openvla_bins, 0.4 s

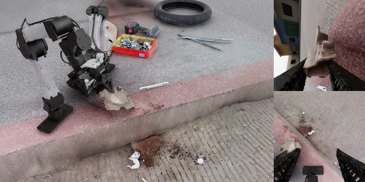R -164 -14 978, 43 83 35, -43 53 -73, 94. L -134 15 1313, 61 75 -27, -43 60 67, 47. Camera 881, 0 -80 -59

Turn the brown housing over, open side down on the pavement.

128 128 128 128 128 128 255 126 139 138 139 141 114 17
